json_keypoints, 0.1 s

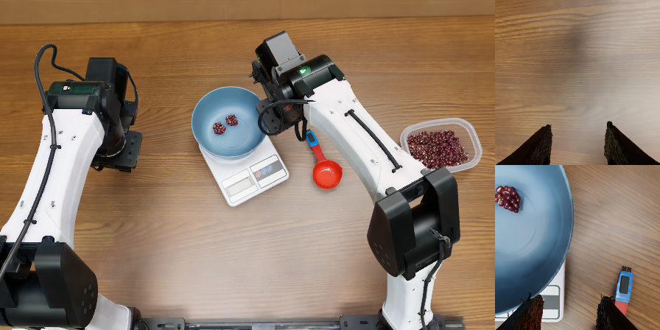R 415 -41 146, 26 12 -96, 50 -87 2, 31. L 316 276 169, 2 21 -98, -12 -97 -21, 33. Camera 40 11 904, 34 1 -94, -1 -100 -2
{"right": {"points": [383.9, -55.7, 261.3, 402.0, -19.0, 145.6, 427.4, -63.0, 146.8]}, "left": {"points": [314.0, 250.8, 286.4, 313.1, 250.1, 163.5, 319.5, 301.1, 174.5]}}

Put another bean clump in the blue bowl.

{"right": {"points": [371.6, -97.0, 270.2, 390.9, -58.0, 155.4, 416.1, -103.1, 155.9]}, "left": {"points": [313.9, 250.9, 286.5, 312.9, 250.6, 163.8, 319.2, 300.8, 174.5]}}
